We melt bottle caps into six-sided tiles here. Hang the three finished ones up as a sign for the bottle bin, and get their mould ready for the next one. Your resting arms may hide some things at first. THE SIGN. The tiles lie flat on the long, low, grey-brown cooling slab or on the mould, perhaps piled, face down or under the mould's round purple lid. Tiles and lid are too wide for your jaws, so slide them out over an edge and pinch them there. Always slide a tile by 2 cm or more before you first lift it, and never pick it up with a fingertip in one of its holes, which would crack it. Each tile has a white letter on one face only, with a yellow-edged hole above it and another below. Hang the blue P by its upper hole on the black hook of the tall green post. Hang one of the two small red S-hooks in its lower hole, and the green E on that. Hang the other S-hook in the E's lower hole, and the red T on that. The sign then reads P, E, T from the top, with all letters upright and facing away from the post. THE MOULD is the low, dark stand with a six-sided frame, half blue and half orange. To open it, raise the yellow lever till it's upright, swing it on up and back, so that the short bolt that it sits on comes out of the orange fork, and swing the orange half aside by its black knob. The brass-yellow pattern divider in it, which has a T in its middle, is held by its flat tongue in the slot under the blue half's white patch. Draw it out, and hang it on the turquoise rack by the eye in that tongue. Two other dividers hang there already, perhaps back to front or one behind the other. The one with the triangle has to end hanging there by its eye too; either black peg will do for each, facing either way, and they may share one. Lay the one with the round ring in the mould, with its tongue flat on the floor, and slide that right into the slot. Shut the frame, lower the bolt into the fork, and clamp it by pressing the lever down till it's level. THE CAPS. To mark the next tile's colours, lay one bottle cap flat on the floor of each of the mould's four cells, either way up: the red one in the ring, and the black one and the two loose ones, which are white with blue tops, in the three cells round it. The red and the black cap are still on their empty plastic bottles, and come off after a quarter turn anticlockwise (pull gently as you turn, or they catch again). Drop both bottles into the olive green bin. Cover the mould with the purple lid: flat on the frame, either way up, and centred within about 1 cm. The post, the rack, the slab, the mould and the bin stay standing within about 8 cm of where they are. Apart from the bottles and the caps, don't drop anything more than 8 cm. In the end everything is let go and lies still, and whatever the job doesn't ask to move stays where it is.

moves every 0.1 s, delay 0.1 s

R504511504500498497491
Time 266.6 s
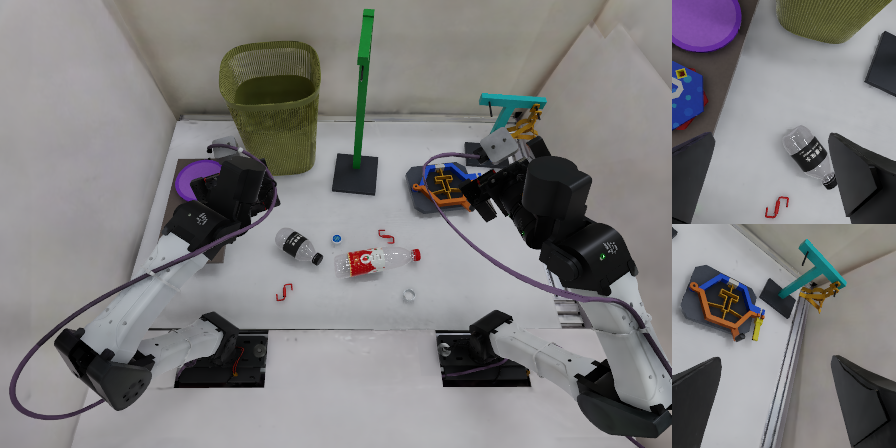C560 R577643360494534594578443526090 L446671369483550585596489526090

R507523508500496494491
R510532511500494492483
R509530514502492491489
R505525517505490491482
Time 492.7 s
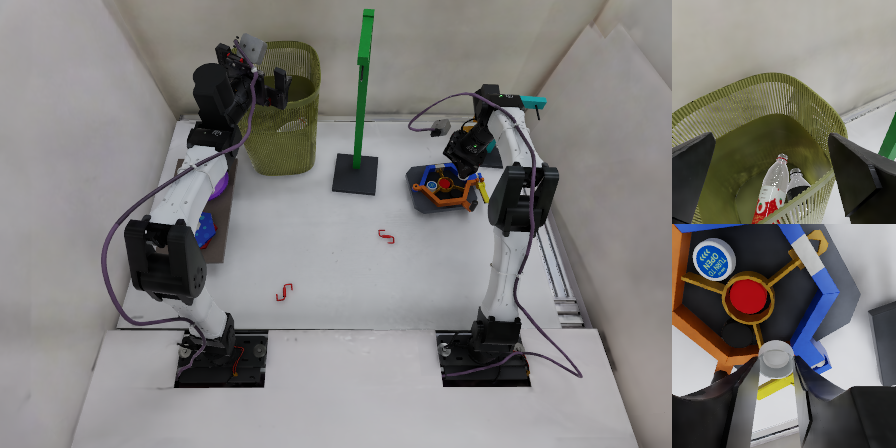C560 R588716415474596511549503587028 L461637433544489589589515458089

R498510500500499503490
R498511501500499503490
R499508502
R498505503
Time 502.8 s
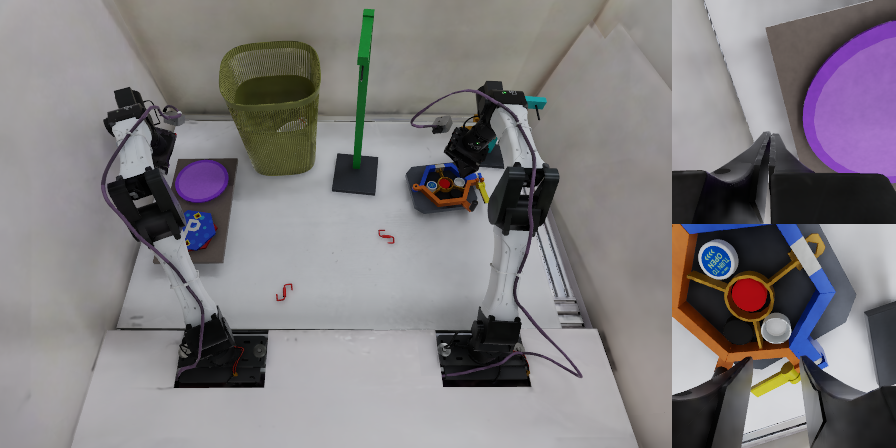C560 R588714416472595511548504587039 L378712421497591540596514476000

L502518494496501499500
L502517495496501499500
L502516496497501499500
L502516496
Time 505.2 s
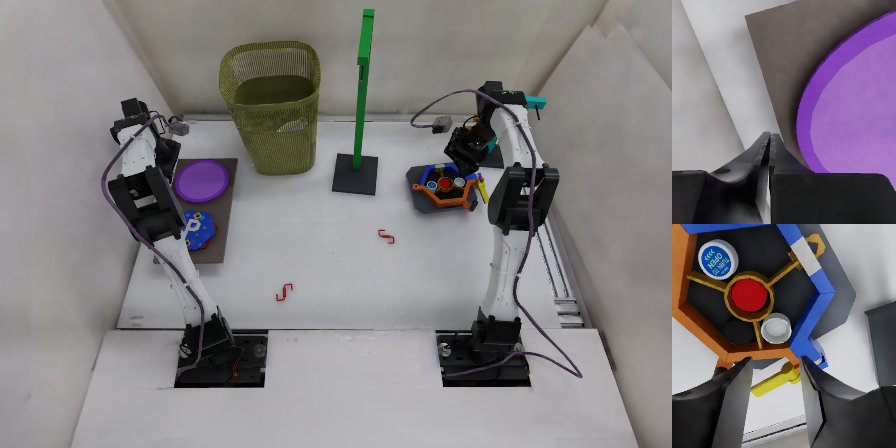C560 R588714416472595511548504587039 L379720419498593536596512475000

L518496505
L521496504
L526496503
L532496503502499498500
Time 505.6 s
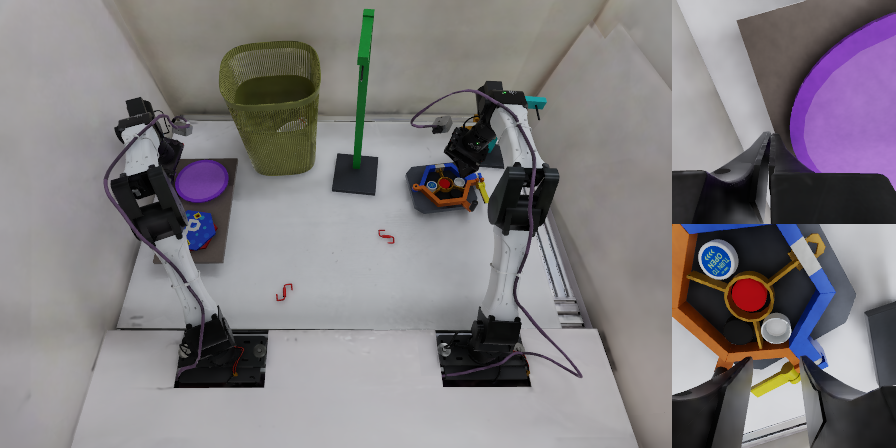C560 R588714416472595511548504587039 L380720419494593536596515475000

L537496502502500496500
L537496502501500494500
L541496502501501492500
L544496502501501491500
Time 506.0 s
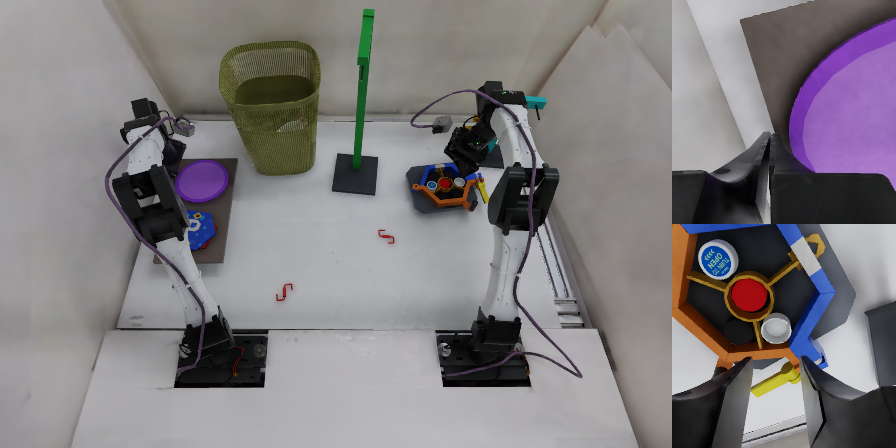C560 R588714416472595511548504587039 L380720419489593536595520477000

L547497501501502490500
L548497501501502490500
L549495502501503489500
L550495502500503488500
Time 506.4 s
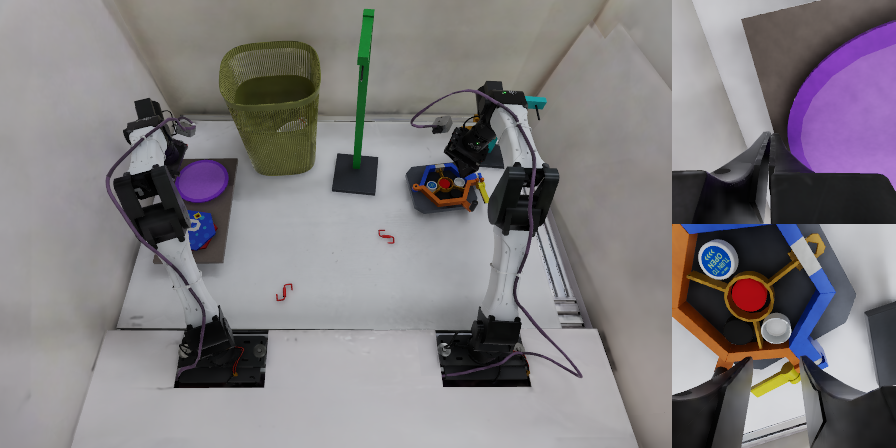C560 R588714416472595511548504587039 L381720419487592537595522478000

L547494501500503488500
L533493498500501491500
L524493496500500492500
L521493496500500492500
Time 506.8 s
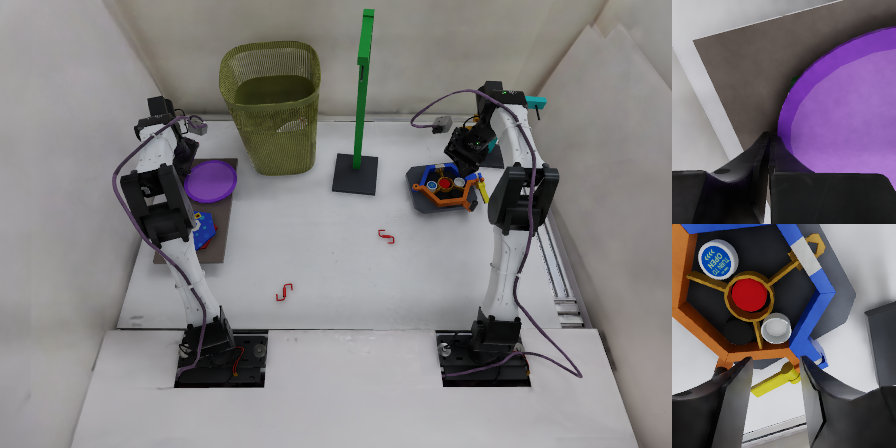C560 R588714416472595511548504587039 L389720420491593537595519475000

L521493497500500493500
L521493497500500493500
L521493497501500493500
L521493497501500493500
L519493497501500493500
L512493499501500496500
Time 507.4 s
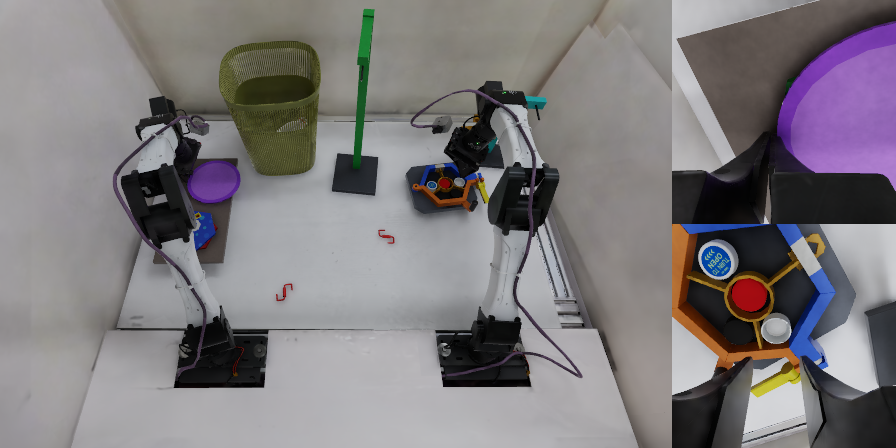C560 R588714416472595511548504587039 L393720419497593536596513475000

L503494501
L496495502
L494496503
L493496503
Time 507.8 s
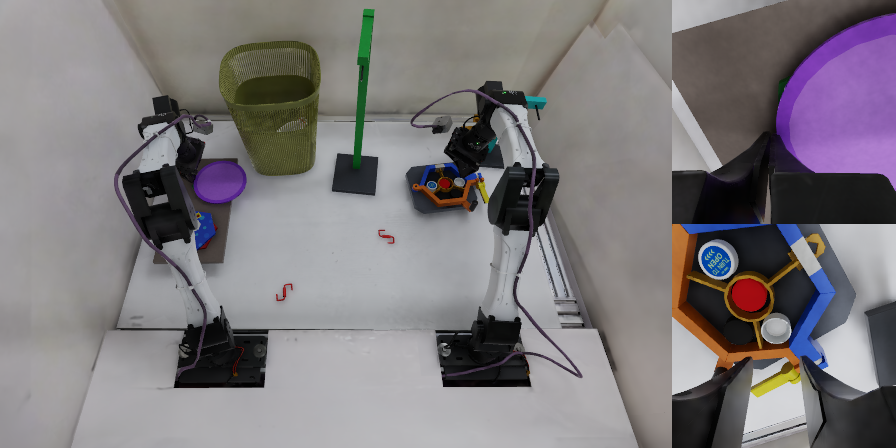C560 R588714416472595511548504587039 L396719418499594535596510475000

L494496503
L494496503
L494497503
L494497503
L494498503
L495498503
L496498503
L497498503
L497498502
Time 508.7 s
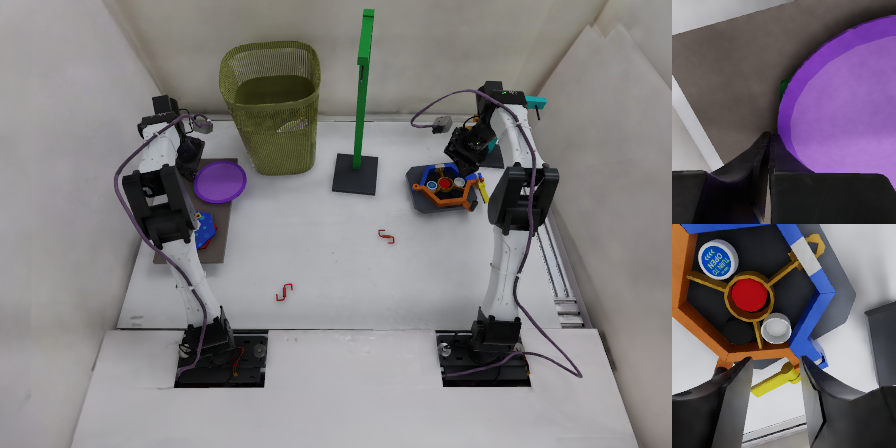C560 R588714416472595511548504587039 L395719419499593536596511475000

L498498501
L498499501
hold
hold
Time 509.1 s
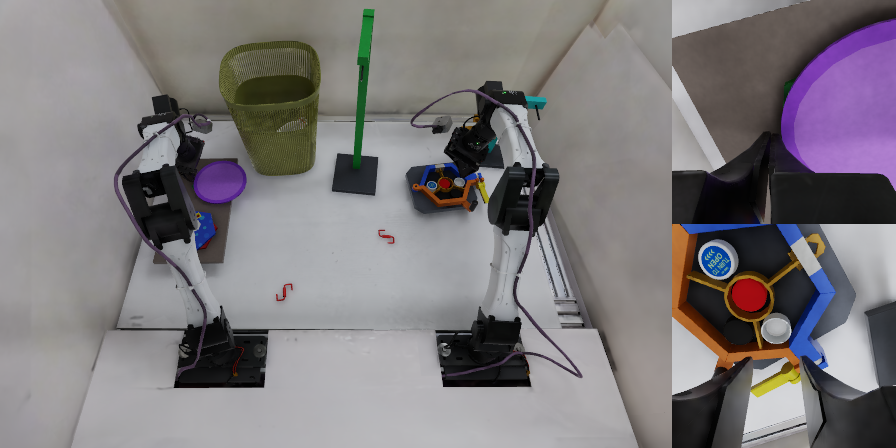C560 R588714416472595511548504587039 L395719419498593536596512475000

L503499500
L506499500
L508499500
L509500499
L512503498
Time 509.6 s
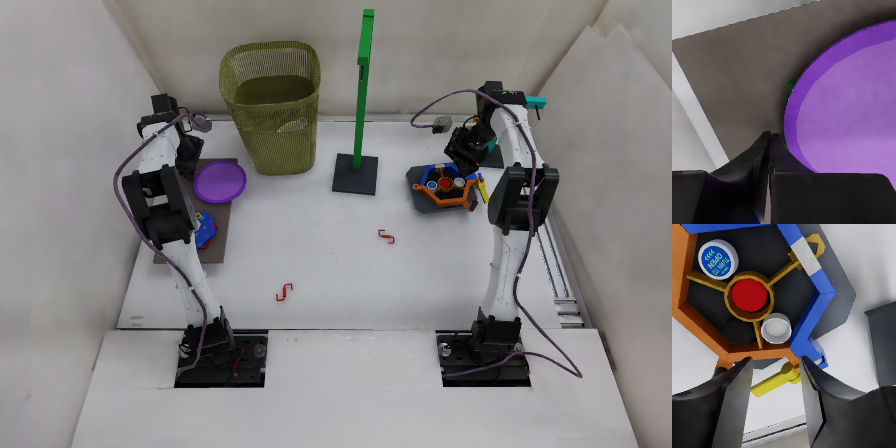C560 R588714416472595511548504587039 L394717419497592538596513476000

L515506497
L514508496
L511509495497499498500
L508510495497499498500
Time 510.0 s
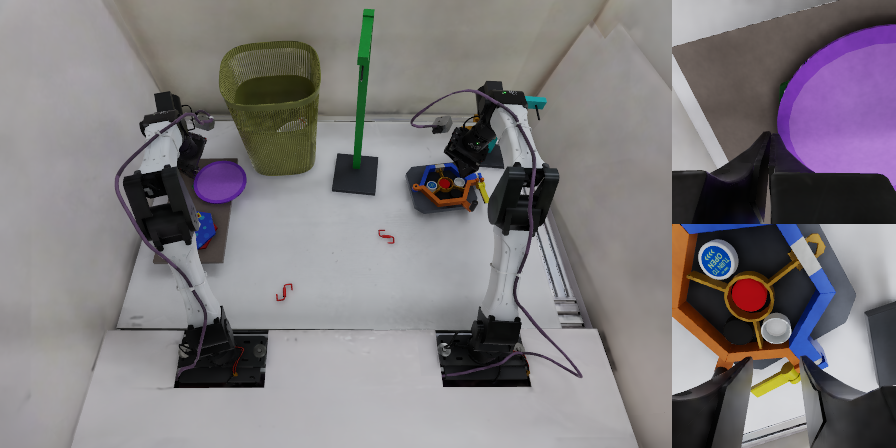C560 R588714416472595511548504587039 L397716420497592539596514474000

L506510494497498498500
L506510495497499498500
L506510495497499498500
L506509495497499498500
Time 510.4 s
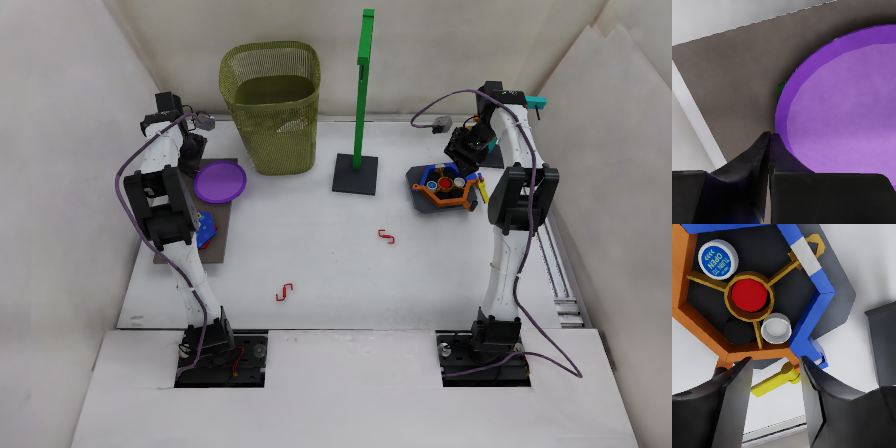C560 R588714416472595511548504587039 L397716420497592538596514475000

L505507496
L504505498
L503504498
L503504498
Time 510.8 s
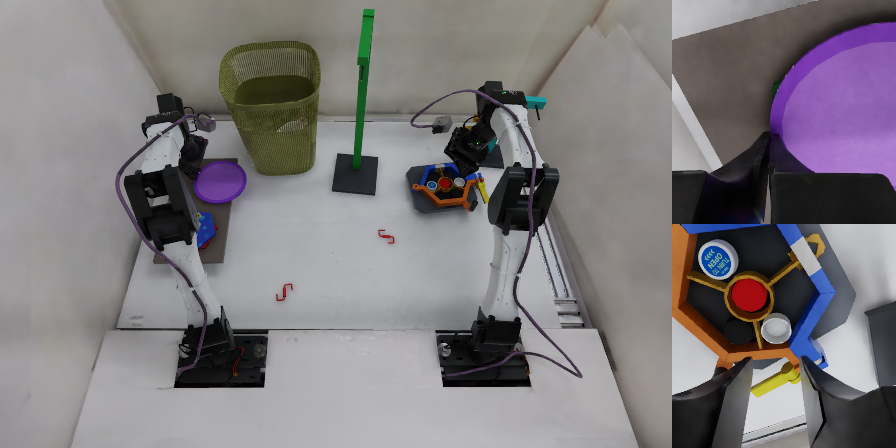C560 R588714416472595511548504587039 L397717419497593538596513476000

L503504498
L503504498
L503504498
L502504498
L502504498
L502504498
L502504498
L502503498
L502503498
L502504498
L502503498
L499503498
L495503498
L492502499
L489502499
L488496499
L487489499
L487482500
L483475503
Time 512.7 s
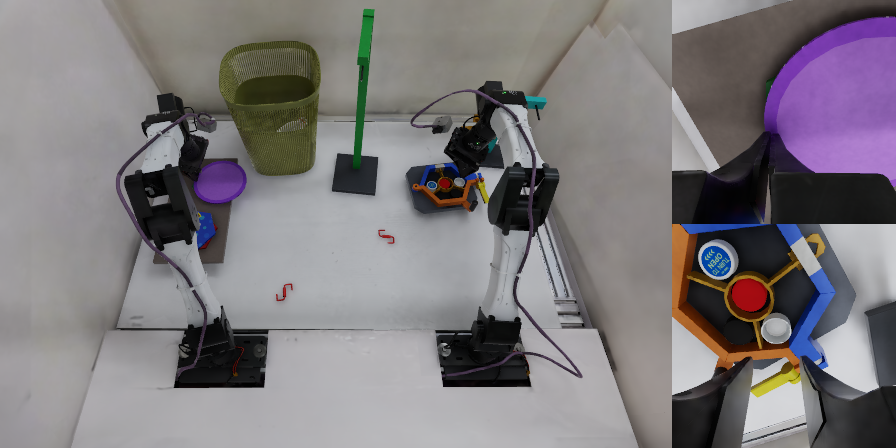C560 R588714416472595511548504587039 L399717418500594534596509475000

L480470505503500503500
L479469506504500503500
L477480503501499501500
L474491501499498499500
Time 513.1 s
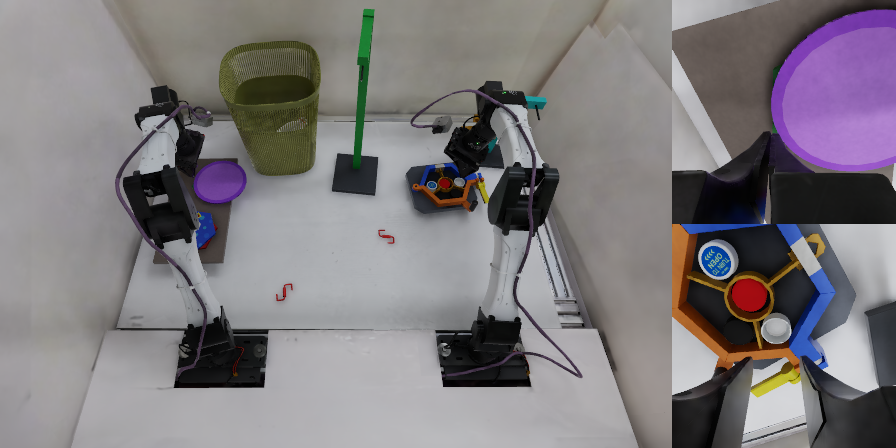C560 R588714416472595511548504587039 L397712418500594534596509475000

L471501499496496497500
L470506495494495496500
L475507497497497498500
L481506498
